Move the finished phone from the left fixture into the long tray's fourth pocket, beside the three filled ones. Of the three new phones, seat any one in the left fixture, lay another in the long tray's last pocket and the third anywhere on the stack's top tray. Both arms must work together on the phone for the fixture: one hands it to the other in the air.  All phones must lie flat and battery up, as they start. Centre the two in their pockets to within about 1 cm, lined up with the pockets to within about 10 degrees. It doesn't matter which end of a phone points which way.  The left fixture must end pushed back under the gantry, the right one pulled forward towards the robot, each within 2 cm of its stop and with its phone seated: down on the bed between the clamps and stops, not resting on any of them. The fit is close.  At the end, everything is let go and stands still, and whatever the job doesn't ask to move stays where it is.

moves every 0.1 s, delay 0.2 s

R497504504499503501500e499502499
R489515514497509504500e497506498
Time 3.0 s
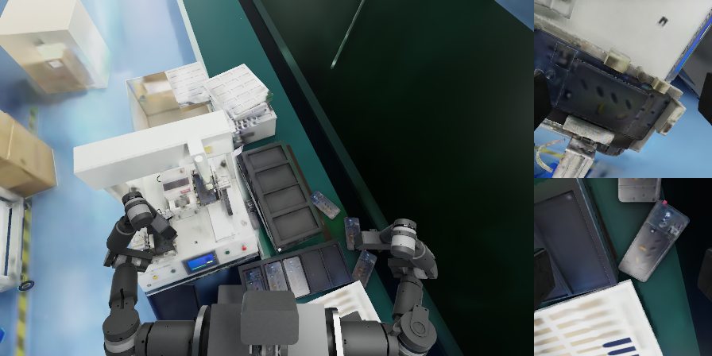C563 R603767311499600500600501499086e642740288 L402766328503600498574497433086e370739294

R484531528496518506500e496511496
R488547540496524505500e494515494
R499560547497527501500e493517493
R513568546499526497500e493516493
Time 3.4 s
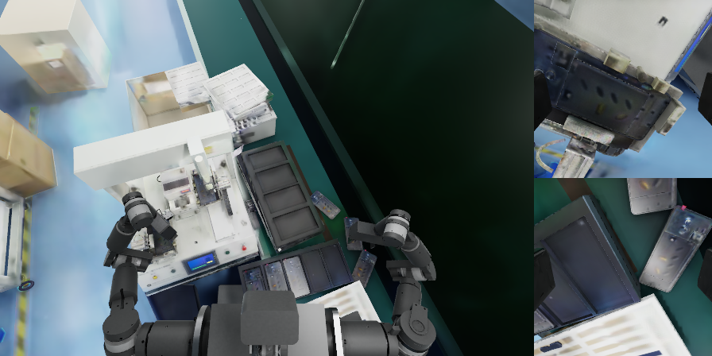C563 R599782327490599497594508467086e641744286 L402766328503600498574497433086e370739294

R525568538501521493500e494516492
R528558526501515492500e494513493
R518535513501508494500e496508496
R506514504500502497500e498503499
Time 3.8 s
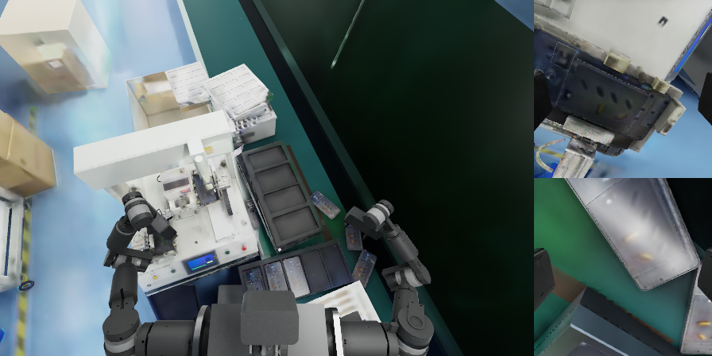C563 R609806341498600500582502442086e639749284 L402766328503600498574496433086e370739294

R498502499
R498500499
R498501499
R497500499
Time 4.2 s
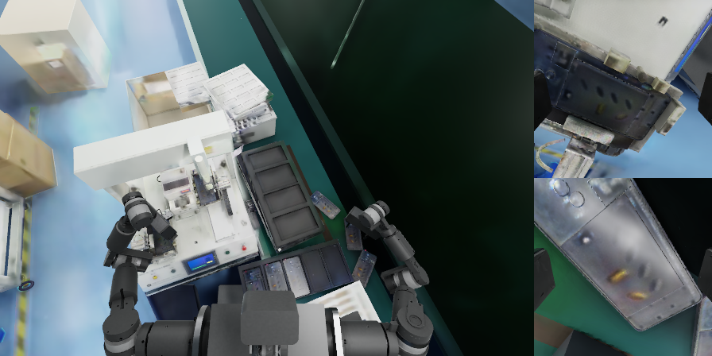C563 R611810342500600500580500441086e638751283 L402766328503600498574496433086e370739294

R497500499
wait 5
R500500500500521500500 L500500500501517500500
R500500500500541500500 L500500500501534499500
R500500500500545500500 L500500500501537499500e480483495
R500500500500546500500 L500500500502537500500e478480495
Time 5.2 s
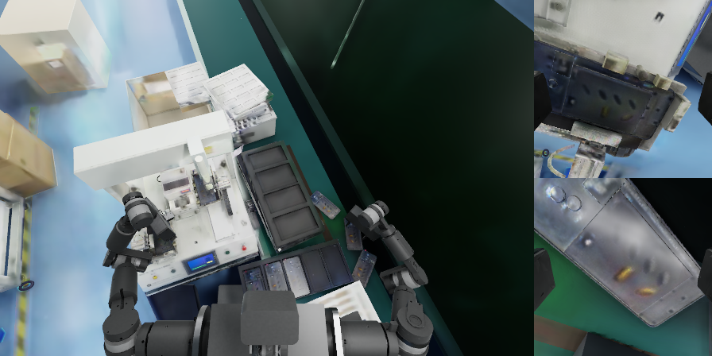C563 R610810342500600500551500414086e636752283 L402767328504600498548496412086e367736294

R500500500500545500500 L499500500502536500500
R500500500500545500500 L499500500501537499500
R500501500500546500500 L499500500501537499500
R500501500500546500500 L500500500501537500500e491489497
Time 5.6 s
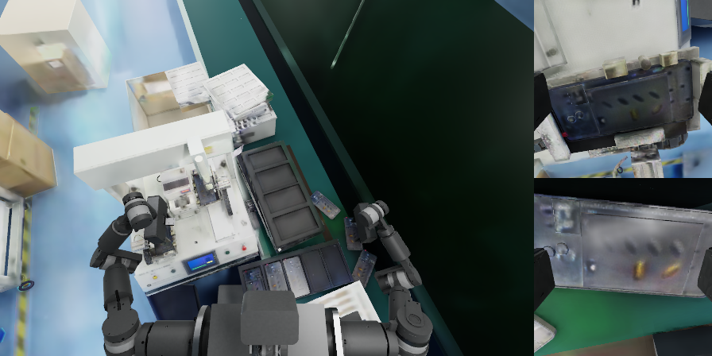C563 R610810342500600500491500400086e633755283 L402767328504600498499498400086e362732292

R499500500500545500500 L500500500501537500500e491488498
R499500500500545500500 L499499500502537499500
R500500500500546500500 L500499500502537499500
R500500499500546500500 L500500500501537499500
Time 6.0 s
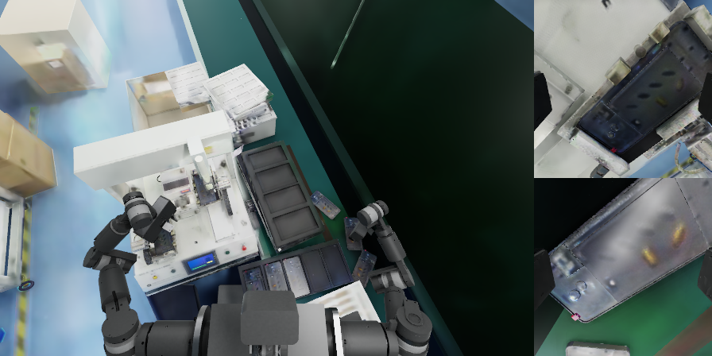C563 R610810342500600500427500431086e628759283 L402767328503600498444500417086e360729292

R499500499500546500500 L500500500501537499500
R499500500500546500500 L500500500502537500500
R500500500500524500500 L500500500501520500500
R500500500500504500500 L500500500500503500500
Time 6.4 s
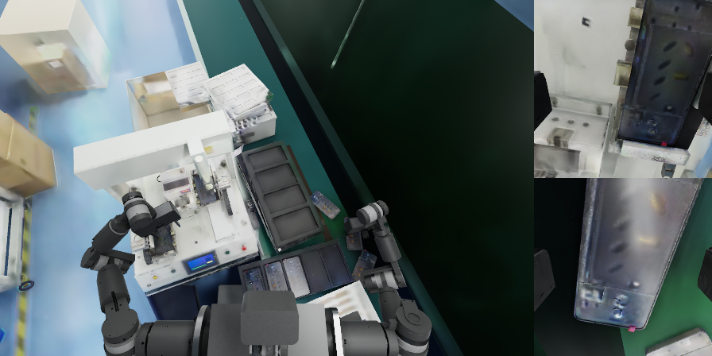C563 R610810341500600500400500497086e624762283 L402767327503600498407502463086e359728291

hold
hold
hold
R499501503501500500500e504498500
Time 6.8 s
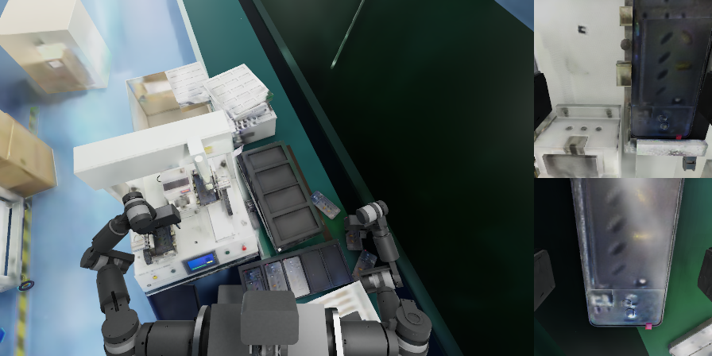C563 R610810341500600500400500500086e623762283 L402767328503600498406502465086e359727291

R498504508502499499500e512493500
R499508509502498499500e522487500
R500514506e528483499
R501518499499500500500e527483498
R502519494498502501500e522485497
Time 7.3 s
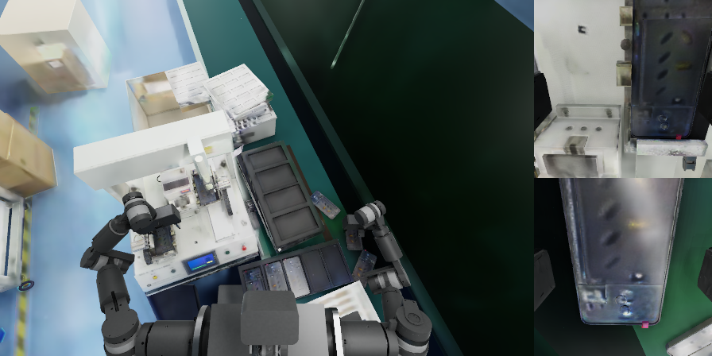C563 R609815344500600502400500499086e631757282 L402767328503600498406502465086e359727291

R503514494e515490497
R502505498e506496499
hold
hold
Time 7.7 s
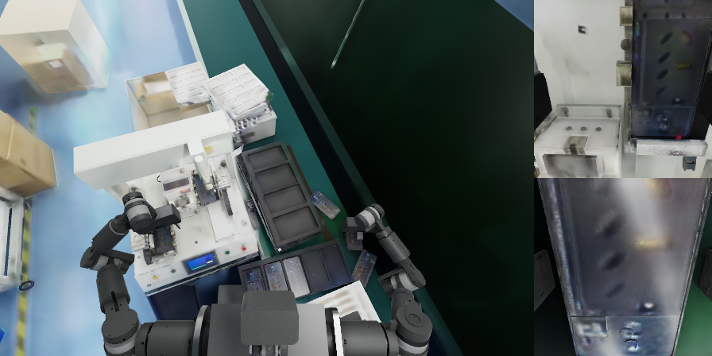C563 R610819342500600501400500501086e637754282 L402767328503600498406502465086e359727291

hold
hold
R500500500500500500460
R500500500500500500460
R500500500500500500460
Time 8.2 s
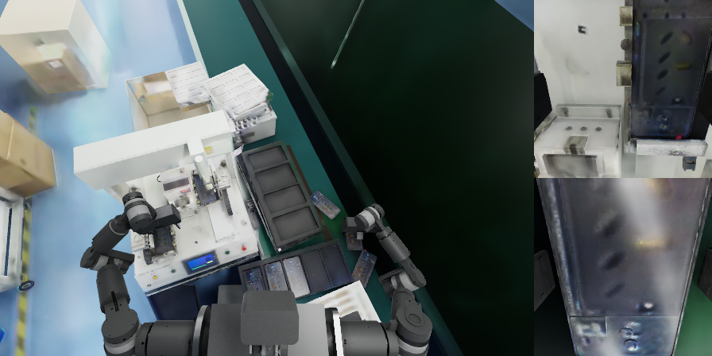C563 R609819343500600501400500501074e637753282 L402767328503600498406502465086e359727291

R501500500500500500460
R501500500500500500460
hold
hold
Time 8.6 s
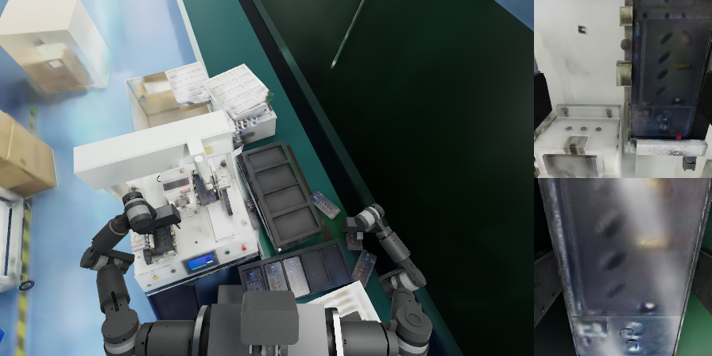C563 R610819342500600500400500501074e637753282 L402767328503600498406502465086e359727291

R500490499
R500480500
R498471487501499499490
R496466474503498498490
R495464469504497498490
R496465469504497498490
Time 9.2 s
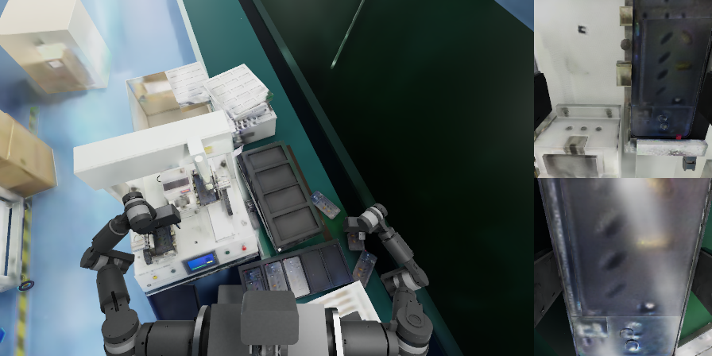C563 R608808337501600503400501499074e639752281 L402767328503600498406502465086e359727291

R499480483502498499490
R501495496
hold
hold
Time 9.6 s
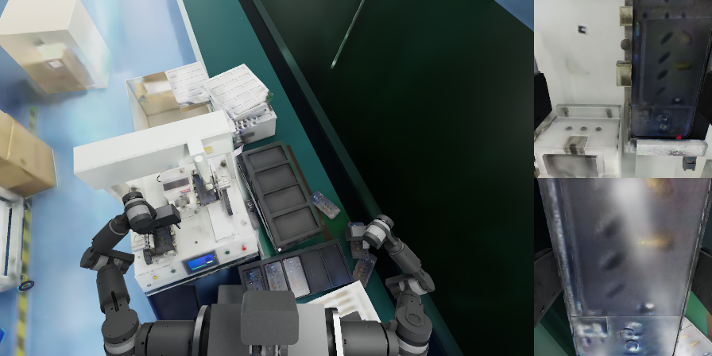C563 R607798329502600506400503497074e641753279 L402767328503600498406502465086e359727291

hold
R478503482496496501490e491506503
R437507440489486501490e470518509
R420504411485478500490e453526511
R444498427489480499490e459521507
R479498469496491500490e482509503
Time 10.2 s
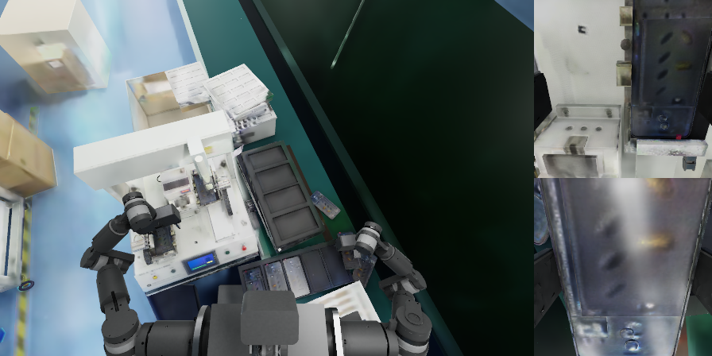C563 R586800307502600493402500479074e635756280 L402767328503600498406502465086e359727291

R496500494
hold
hold
hold
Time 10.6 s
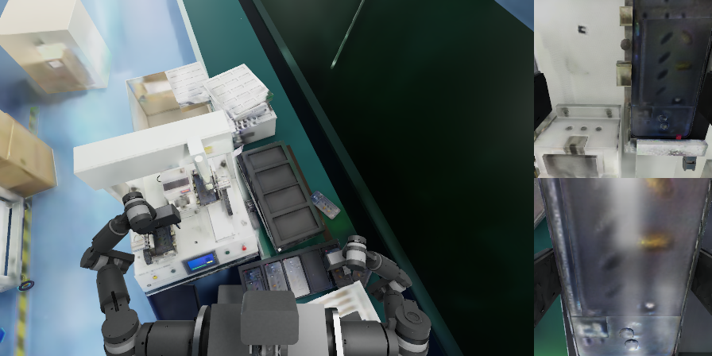C563 R581799299503599490404500471074e627760281 L402767328503600498406502465086e359727291

R498505505e499500501
R496513513e499499501
R497514514e500499501
R499507507e500500500
R499502501
R500500500
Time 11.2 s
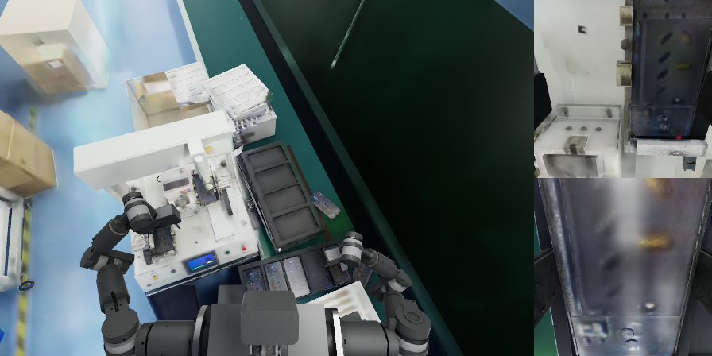C563 R580804304503599490404500472074e627760281 L402767328503600498406502465086e359727291

hold
hold
R500500500500500500514
R500500500500500500512
R500500500500500500507
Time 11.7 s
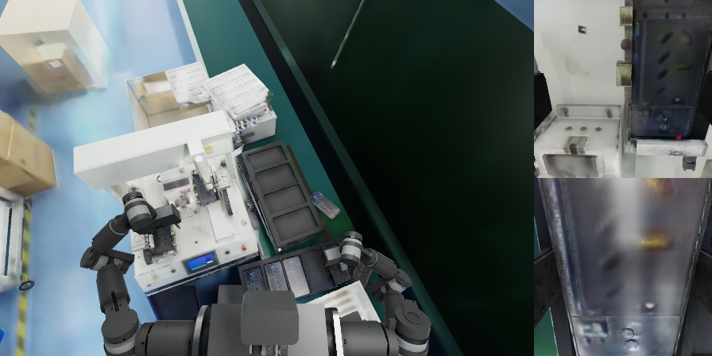C563 R580804304503599490404500472078e627760281 L402767328503600498406502465086e359727291

hold
hold
hold
hold
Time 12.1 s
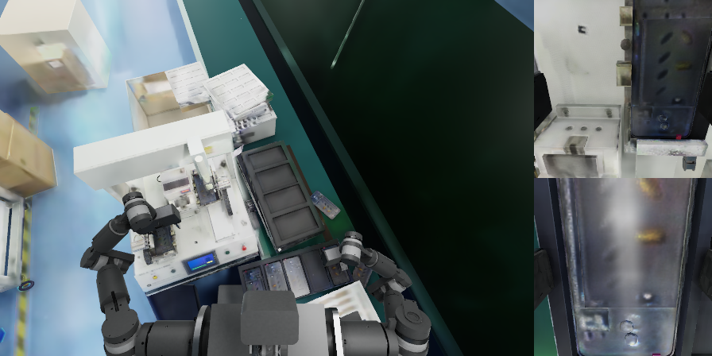C563 R580804304503599490404500472087e627760282 L402767328503600498406502465086e359727291

hold
R500491500
R500482500
R498483500500499501500
R497487501501498501500
R498493501
hold
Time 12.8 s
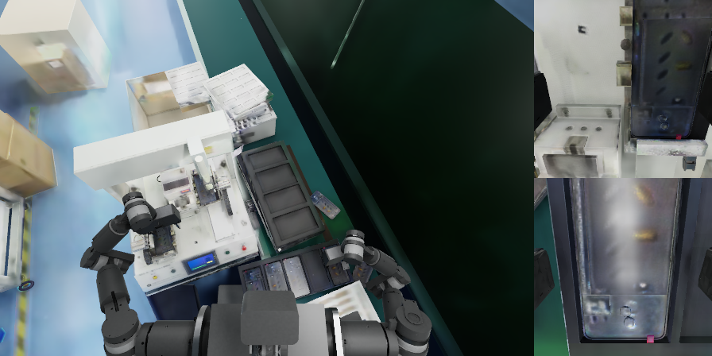C563 R580797304502599490404499471087e626759284 L402767328503600498406502465086e359727291

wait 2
L500500501e501500501
L497501506499500500500e502499502
L493501511497500500500e504499504
L490502515496499499500e506498506
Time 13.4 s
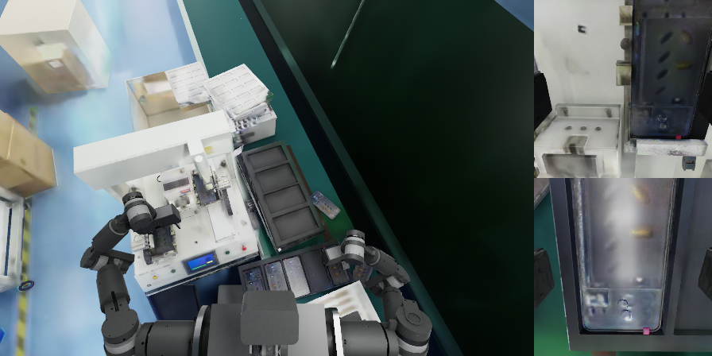C563 R580797304502599490405499470087e625758285 L401767328503600498406502465086e360727292

L488503517495498499500e507498506
L486504517494499499500e509497508
L485505515493499499500e510496508
L485506512493499498500e510496508
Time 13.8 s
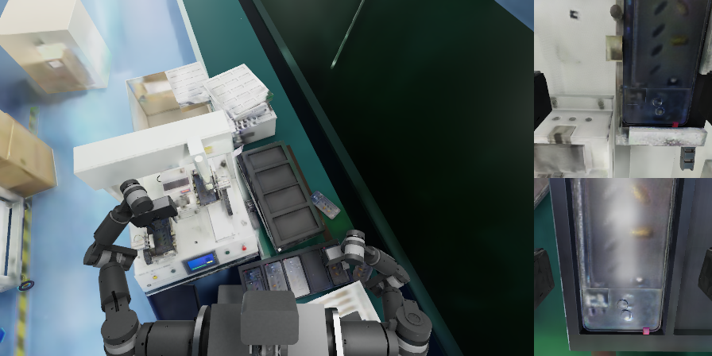C563 R580797304502599490405499470087e625758285 L396768335504599490407501464086e362726294

L486506509492500498500e511496508
L487507505491500498500e511495509
L489506503492500497500e510495508
L491506500493501497500e508496506
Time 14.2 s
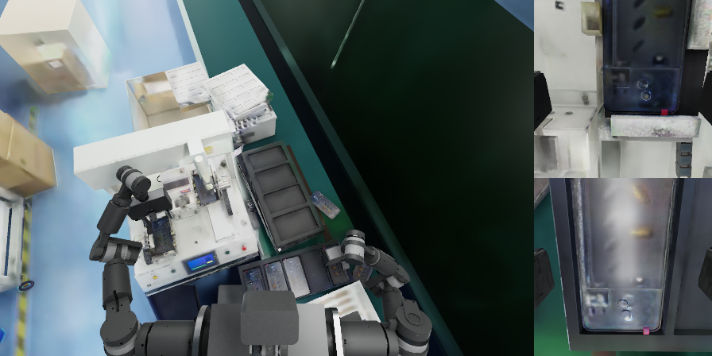C563 R580797304502599490405499470087e625758285 L389771339507597478407499463086e366724298

L492505498494501497500e507496505
L495504497495500498500e505497504
L498502498497500499500e504498503
Le502499501
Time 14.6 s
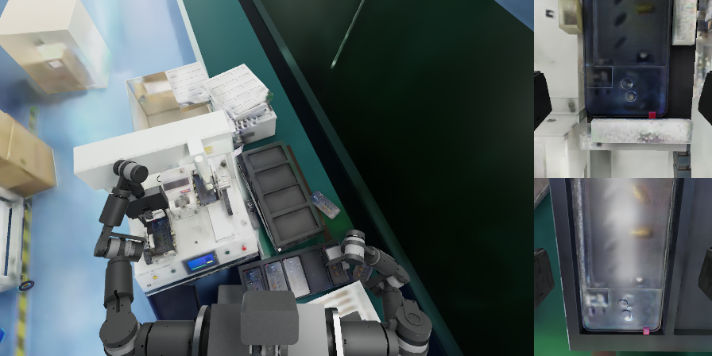C563 R580797304502599490405499470087e625758285 L386773339512594469407500464086e369723300

hold
hold
hold
hold
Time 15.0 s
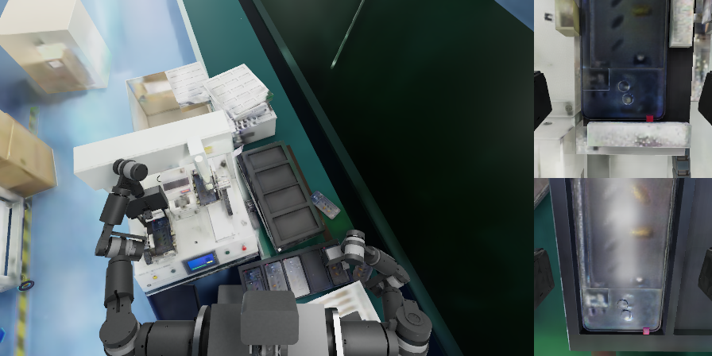C563 R580797304502599490405499470087e625758285 L386773339512594468407500464086e370724300

L500511500e499505498
L502533498e495516494
L502536495e494518492
L501518496e497509496
L500504499
hold
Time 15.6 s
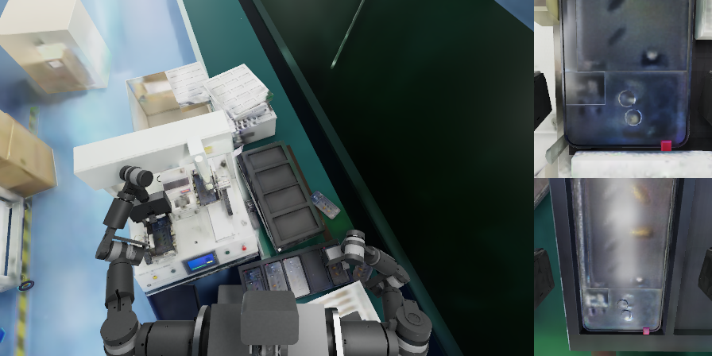C563 R580797304502599490405499470087e625758285 L387784337512594468406500465086e369728298

hold
hold
L500500500500501500460
L500500500500501500460
L500500500500500500460
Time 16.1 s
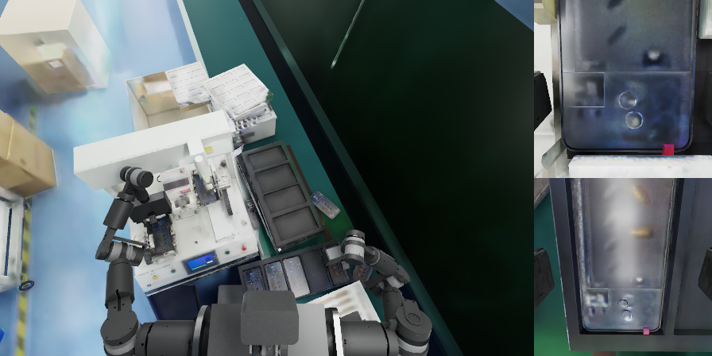C563 R580797304502599490405499470087e625758285 L387784338512594468406500465074e368728298

L500500500500500500460
L500500500500500500460
hold
hold
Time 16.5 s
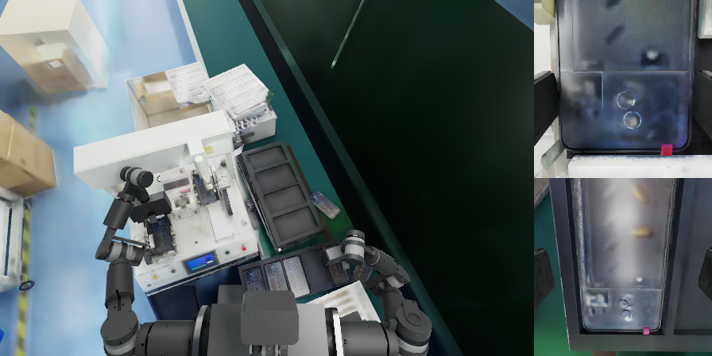C563 R580797304502599490405499470087e625758285 L387784338512594468406500465074e368727298

L500492500
L500484500
L500473500
L500466500
L506472495501493504490
L512481489502486508490
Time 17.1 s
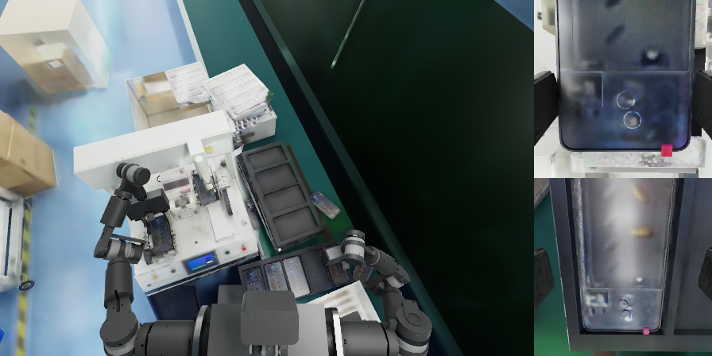C563 R580797304502599490405499470087e625758285 L386774338511594468406499465074e368725299

L513485486502486508490
L513485486501486508490
L513485486501485509490
L513485487502485509490e496492500
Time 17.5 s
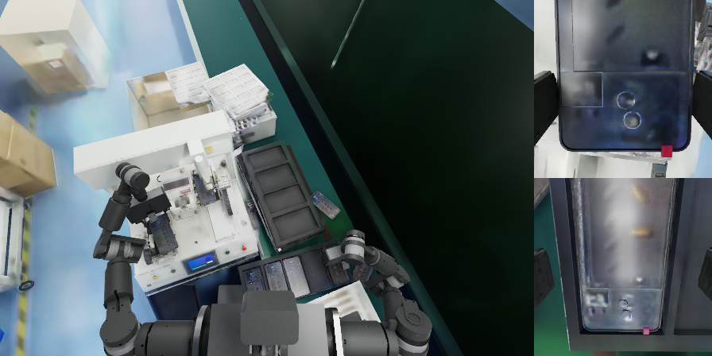C563 R580797304502599490405499470087e625758285 L392766333506596473418489444074e368724299

L508491492501493505490e494491499
L501498498
hold
hold
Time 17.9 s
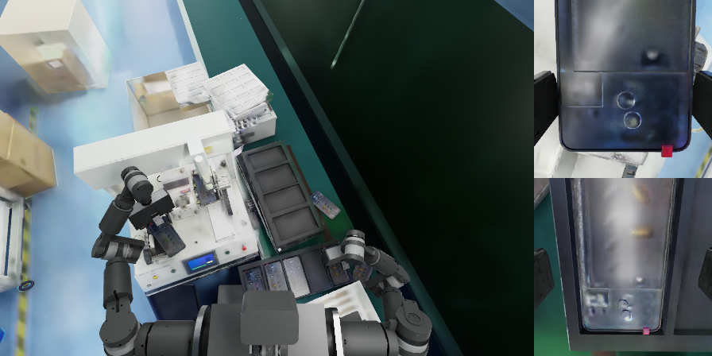C563 R580797304502599490405499470087e625758285 L396762329502597474426484434074e368723299

hold
L503502500e501501500
L512507499499499501490e507505503
L525514498498498501490e515510506
L537520495497498502490e522513509
L548525491496498503490e529516510
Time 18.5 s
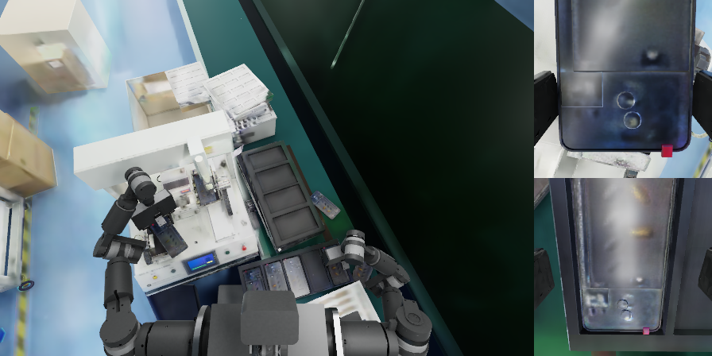C563 R580797304502599490405499470087e625758285 L401765329501596473428482433075e372725300

L557527487496497503490e535519510
L565528481496497503490e541521509
L568527474496498503490e544521506
L571524468497498502490e547521503
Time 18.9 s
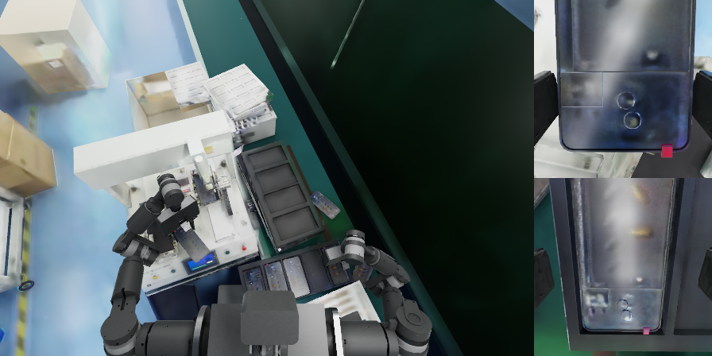C563 R580797304502599490405499470087e625758285 L424777323498594467432474431075e385733304

L573521463498498502490e549520500
L570516459498497502490e549517497
L568511455498497501490e548515494
L563506455499498499490e545512492
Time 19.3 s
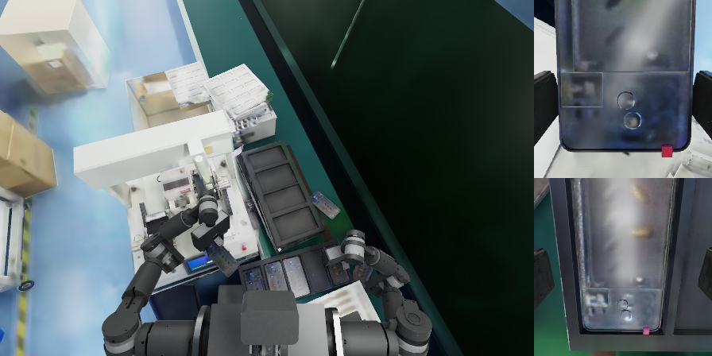C563 R580797304502599490405499470087e625758285 L455786308496593464437469429075e405741305

L556502457499498499490e541509490
L545499461499497499490e535506490
L537496466e528504491
L527496475500499499490e521502493
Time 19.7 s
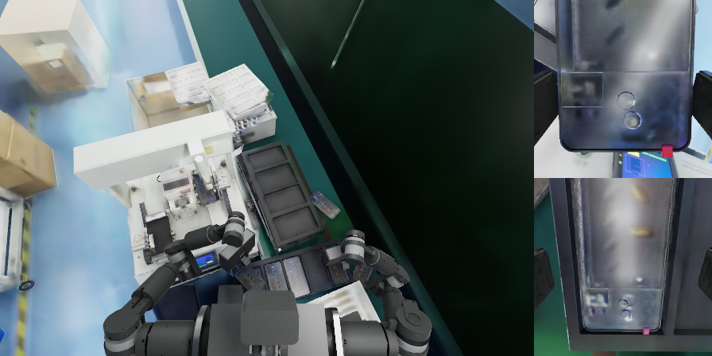C563 R580797304502599490405499470087e625758285 L479787290498593462440469426075e422745302

L515498486e512501496
L505499495e504500498
hold
hold
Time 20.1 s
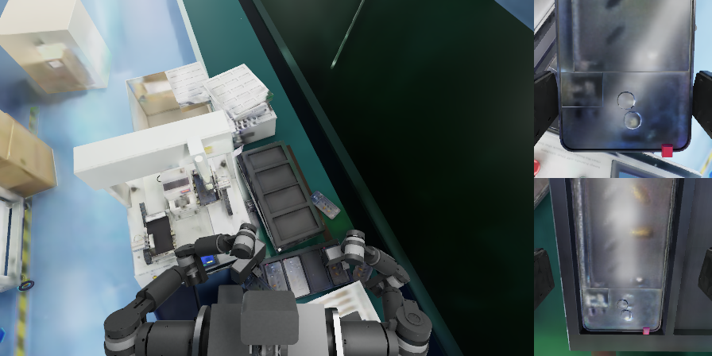C563 R580797304502599490405499470087e625758285 L486786283499593462441469426075e429746299

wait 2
R490500500500498502500e495500503
R461498500500493506500e481499510
R427493496500487511500e463496519
R402487487500483515500e449492523
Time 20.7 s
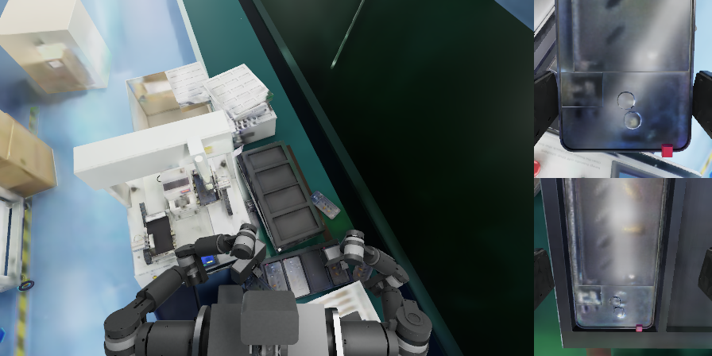C563 R568796303496599490407493464087e617757288 L486786283499593462441469426075e429746299

R390482476501480516500e440487522
R390478463501479515500e435482519
R399476453500479513500e436479513
R418478450500481510500e443478507
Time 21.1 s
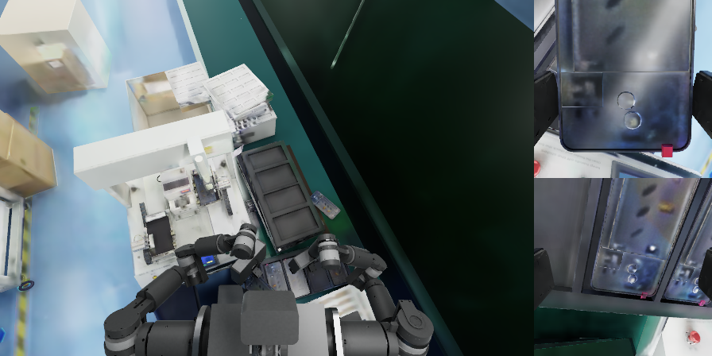C563 R522788291477596487425474439087e595752295 L486786283499593462441469426075e429746299

R441483456501486508500e457482502
R466490472501491505500e474489500
R487496489500496501500e489495500
R498499498
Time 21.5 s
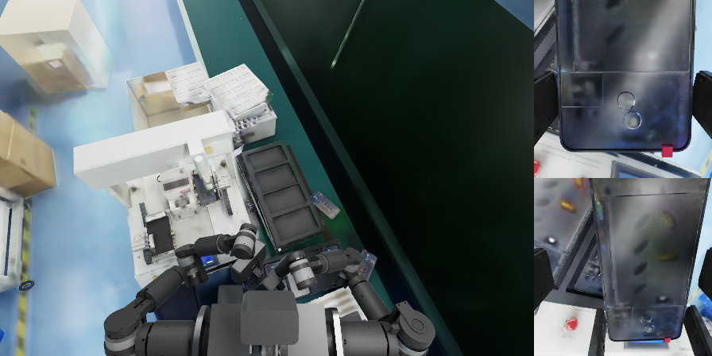C563 R500782275471594482441468426087e579746297 L486786283499593462441469426075e429746299

hold
hold
hold
R496507499e500502499
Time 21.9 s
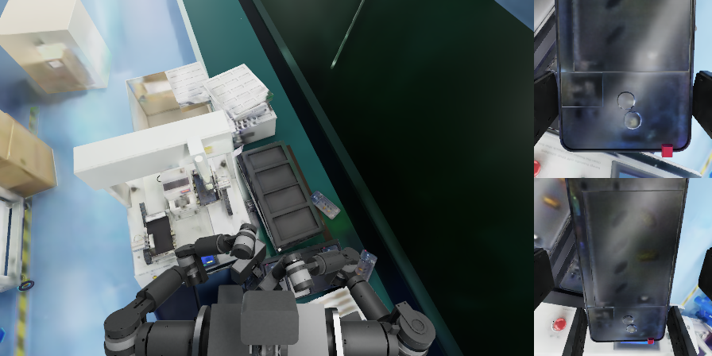C563 R500782275471594482441468426087e578746297 L486786283499593462441469426075e429746299

R489522498e500505496
R488524498501500500500e500506496
R495512499e500503498
R499502500
hold
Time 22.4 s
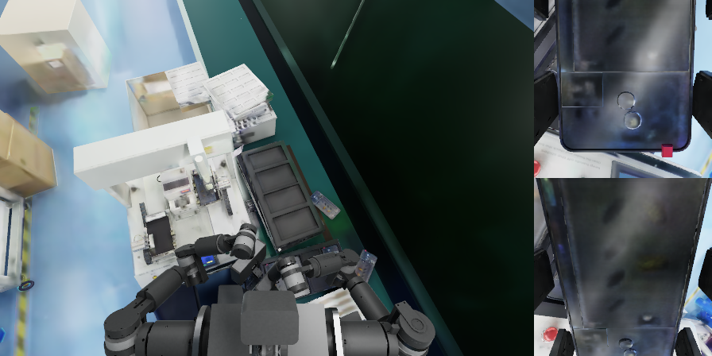C563 R496789274471594483441469425087e577746296 L486786283499593462441469426075e429746299

hold
hold
R500500500500500500460
R500500500500500500460
R500500500500500500460
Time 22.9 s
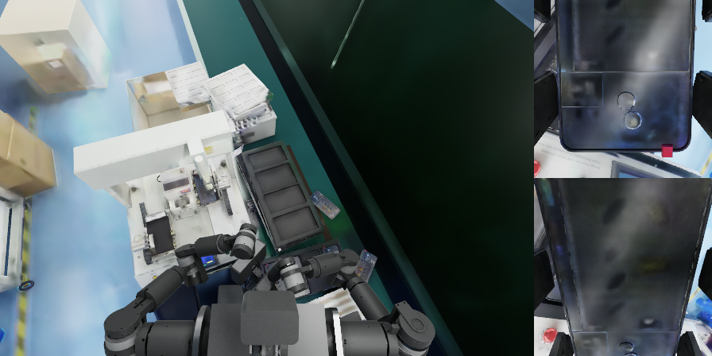C563 R496789275471594483441469425074e577747296 L486786283499593462441469426075e429746299

R500500500500500500460
R500500500500500500460
hold
hold
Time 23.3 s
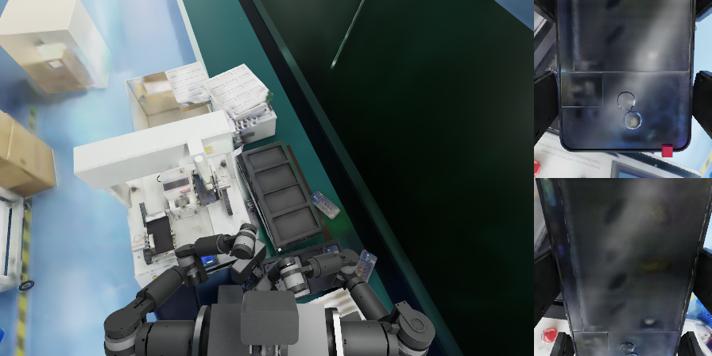C563 R496789275471594483441469425074e577747296 L486786283499593462441469426075e429746299

hold
hold
L500500500500500500514
L500500500500500500513
L500500500500500500507
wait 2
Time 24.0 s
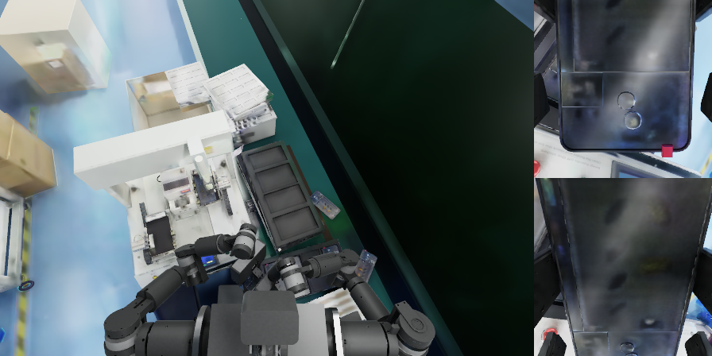C563 R496789275471594483441469425074e577747296 L486786283499593462441469426088e429746300

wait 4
L500490504
L500480508
L500477510
L500478509
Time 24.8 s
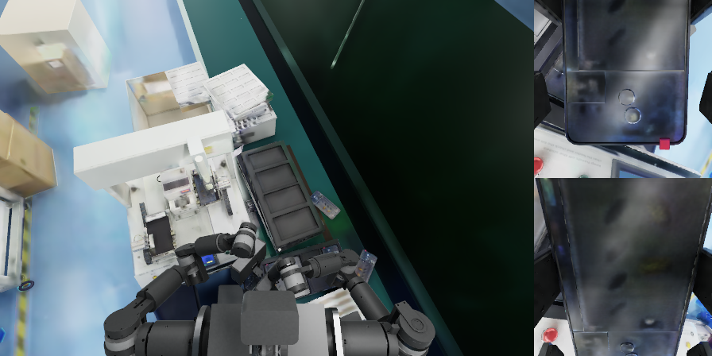C563 R496789275471594483441469425074e577747296 L487782285500593462441469425087e430744300

L500488505
L500498501
hold
hold
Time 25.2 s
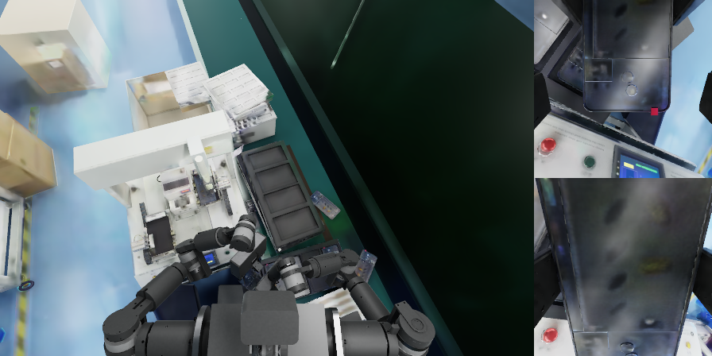C563 R496789275471594483441469425074e578747296 L487777288500593462441470425087e431739302

R508502504500502499490e505503500
R528506513499508495490e517510499
R553511523498515490490e530517497
R575515528498520487490e542522493
R590517528498523485490e549524488
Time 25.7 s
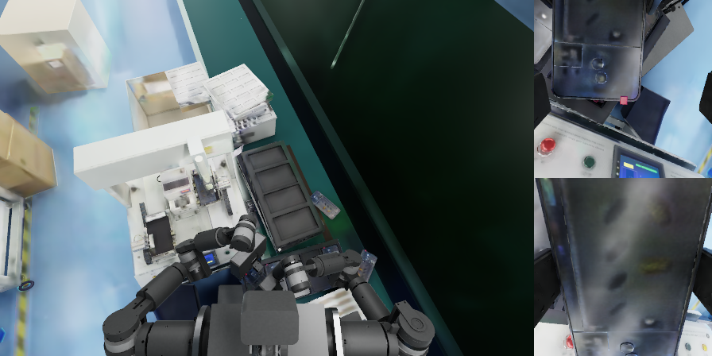C563 R513793281479597485427475436074e588752294 L487777287500593462441470425087e431739302

R597516523499524483490e550522484
R593513516500523483490e545518483
R576508509501518486490e536513484
R547504503501511491490e522507489
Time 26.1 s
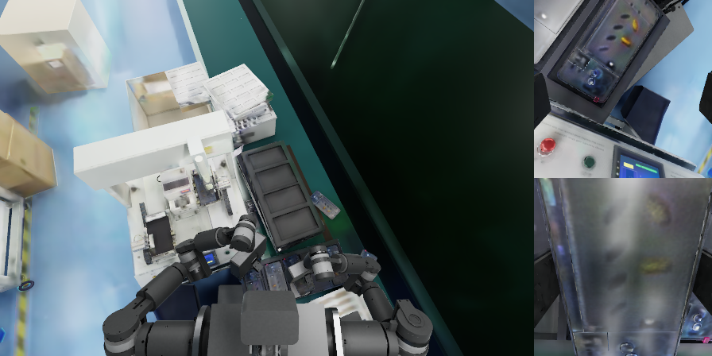C563 R552798290499599489406495465074e604759290 L487777287500593462441470425087e431739302

R518502500500504497490e509502496
R503500500
hold
hold
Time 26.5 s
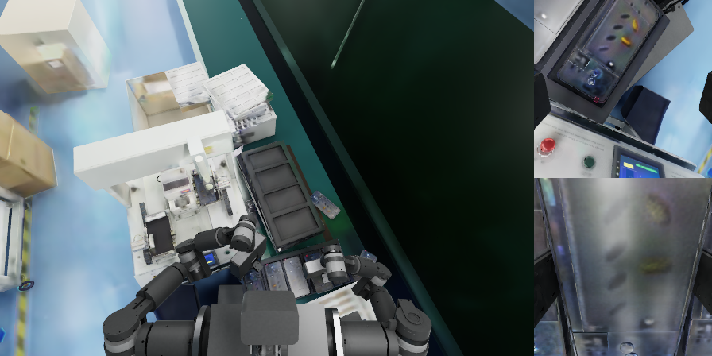C563 R560799291503599489404500472074e610762287 L487777287500593462441470425087e431739302

hold
R499505503e501501499
R497514510e503502497
R498516511e504503496
R500508505e502502498
R500502501
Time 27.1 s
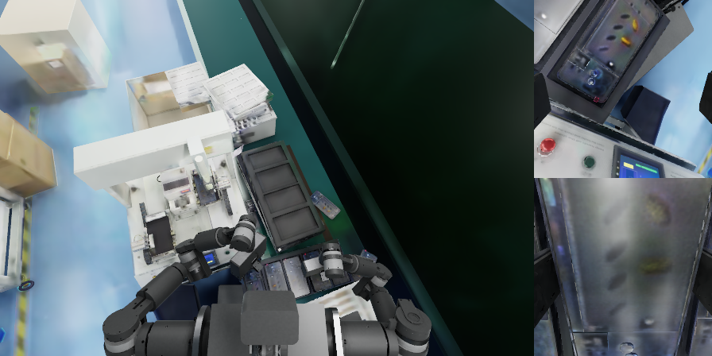C563 R559804294502599489404499472074e611762286 L487777287500593462441470425087e431739302

hold
hold
hold
R500500500500500500514
R500500500500500500512
